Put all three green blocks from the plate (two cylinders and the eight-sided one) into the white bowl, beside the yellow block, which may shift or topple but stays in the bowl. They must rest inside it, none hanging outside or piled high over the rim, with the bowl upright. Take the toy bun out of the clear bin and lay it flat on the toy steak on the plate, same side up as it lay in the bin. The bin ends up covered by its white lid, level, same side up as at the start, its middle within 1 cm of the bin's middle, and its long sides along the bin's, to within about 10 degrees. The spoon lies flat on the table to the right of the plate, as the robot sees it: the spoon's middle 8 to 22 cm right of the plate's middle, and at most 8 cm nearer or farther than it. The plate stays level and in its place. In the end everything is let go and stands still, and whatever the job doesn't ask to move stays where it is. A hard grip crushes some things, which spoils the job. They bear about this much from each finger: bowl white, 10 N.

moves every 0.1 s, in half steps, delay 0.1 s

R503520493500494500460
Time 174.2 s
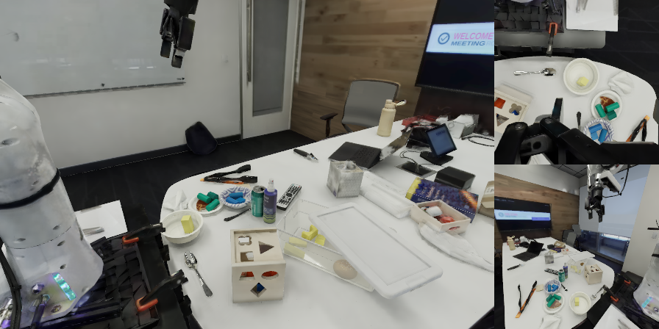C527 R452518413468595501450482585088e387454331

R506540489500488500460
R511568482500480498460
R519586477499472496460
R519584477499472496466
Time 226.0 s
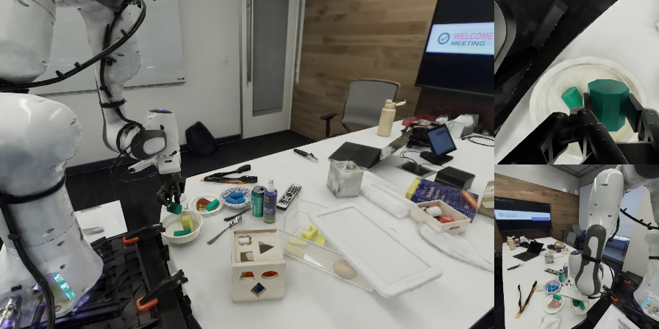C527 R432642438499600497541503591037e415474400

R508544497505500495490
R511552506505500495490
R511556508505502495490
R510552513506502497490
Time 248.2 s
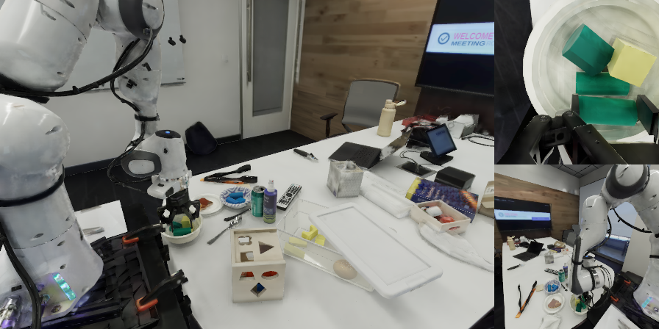C527 R444653425501600500596499529059e430486405

hold
hold
R500500500500500500514
R500500500500500500509
R500500500500500500509
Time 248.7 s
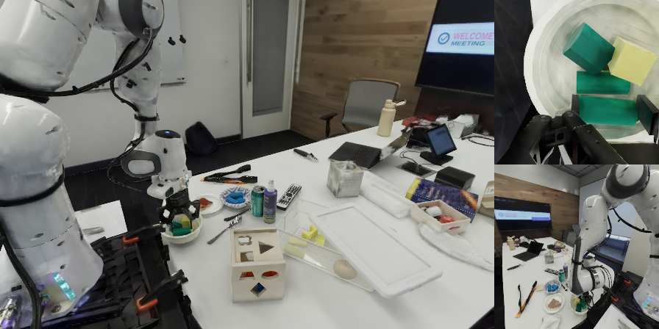C527 R443653425501600499596500529062e430486405

hold
hold
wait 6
R500480500
R500458500
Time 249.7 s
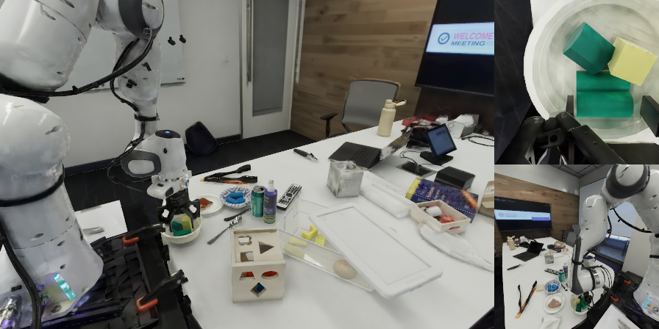C527 R444653425501600499596499529068e428485404

R498420500
R494388503
R510364496
R524350488
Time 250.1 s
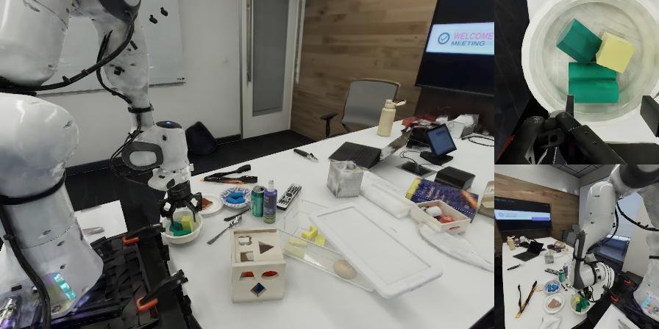C527 R446644425502600499596498529068e418477401

R546380472
R561416464501498506500
R573448460
R562472470
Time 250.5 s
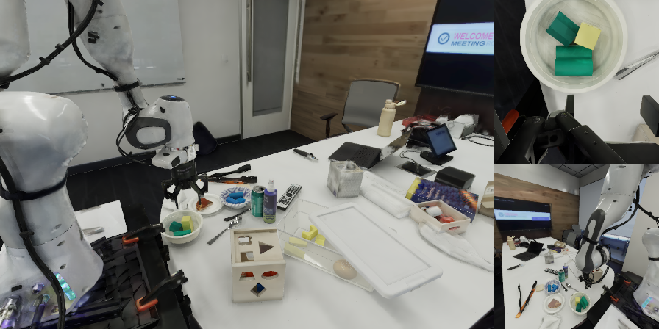C527 R454627423501600500596499529068e409464387

R569488477
R578498480498492500500
R594502477500492500500
R587502484500492500500
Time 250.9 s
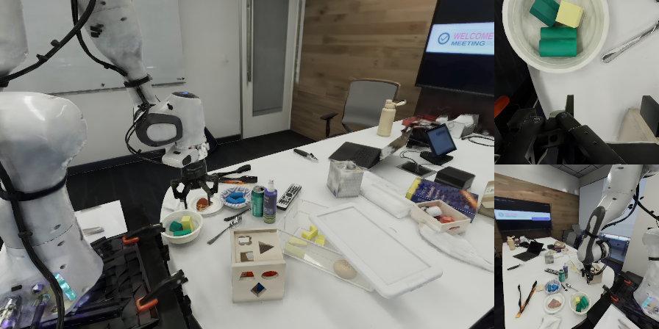C527 R462624418500600500596500528068e413462384

R595506485498492500500
R601510484498490498500
R610512480496490499500
R596516483496490499500
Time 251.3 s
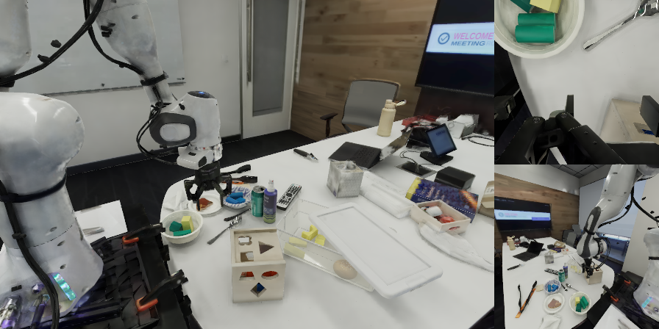C527 R473623415500600501596500528068e418463383

R598516480496492499500
R602518480496490499500
R612518476496490499500
R596518481496490499500
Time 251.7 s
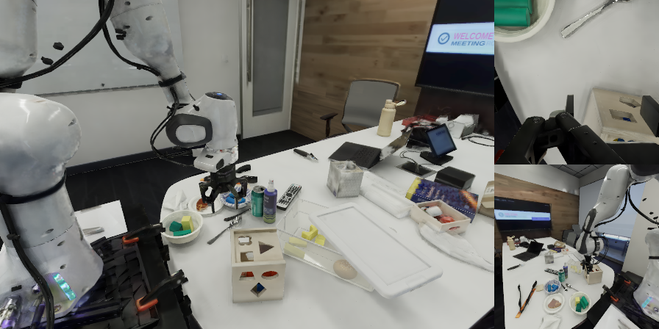C527 R485623412500600502596500529068e423465384

R600518478496490499500
R602518478494490499500
R611518474494490499500
R596518477494490499500
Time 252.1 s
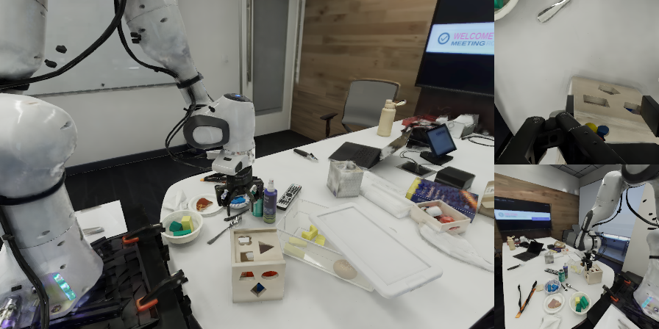C527 R496623409500600502595499530068e428467385

R599520474494490499500
R601522474496490501500
R611522472496490501500
R595522475496490501500
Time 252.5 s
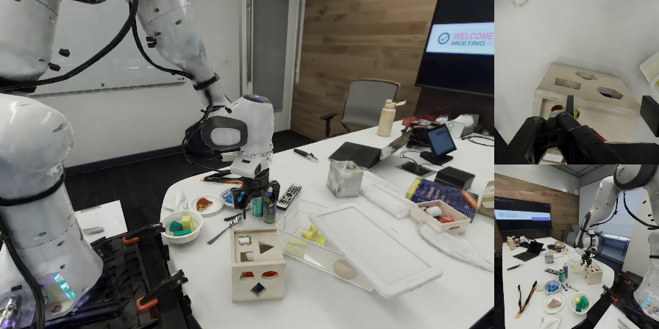C527 R508624406500600502595499531068e434470386

R597522474494490501500
R599524474494490501500
R609524473494490499500
R593526475494490499500
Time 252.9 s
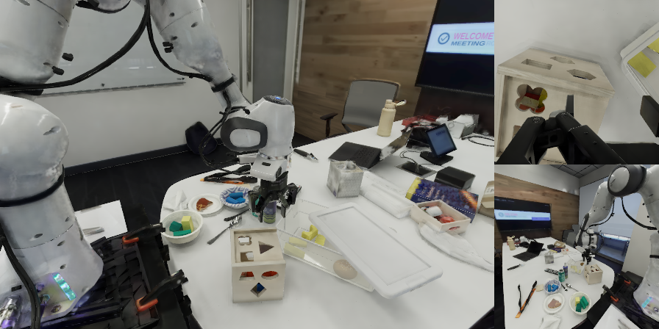C527 R520623402500600502595499531068e440474387

R597526472494490501500
R599528472494490501500
R608526469496490501500
R593526473496490501500
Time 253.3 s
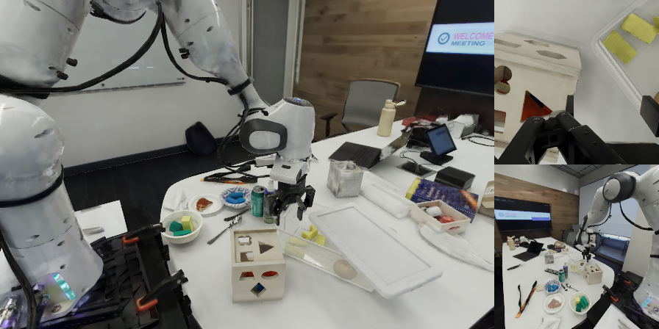C527 R532624399501600502595499532068e445478387

R595528471494490501500
R597530472494490501500
R607530471494490501500
R591532475496490503500
